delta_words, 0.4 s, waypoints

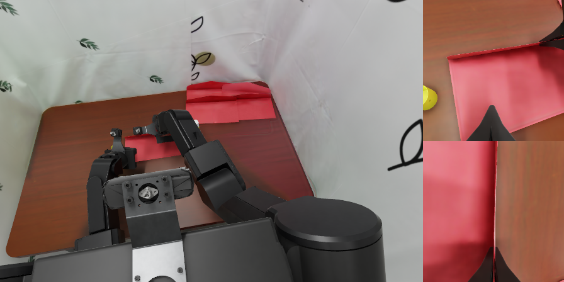R -194 786 547, -32 86 39, -17 -46 87, 1. L -287 777 453, 15 67 72, 99 -13 -9, 0. Camera 818, 0 84 54, 100 0 0

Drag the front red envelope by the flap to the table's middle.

R right 5 down 1 away 1 cw 1 close 1 L away 4 tipaway 0
